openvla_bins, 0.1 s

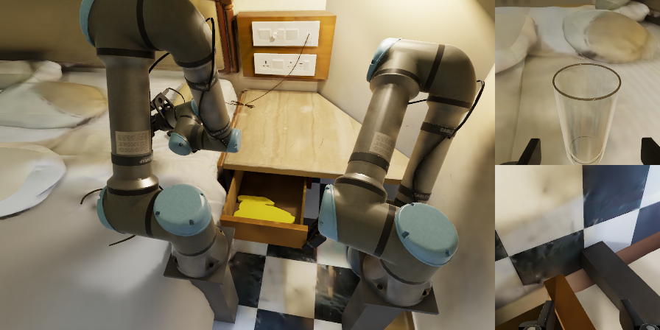R 210 281 1067, -57 72 41, -23 33 -91, 60. L -399 -147 1132, -83 9 55, 33 -71 62, 87. Camera 851, -8 -67 -74

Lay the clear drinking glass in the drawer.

128 129 127 127 128 129 175 128 128 128 128 128 128 254
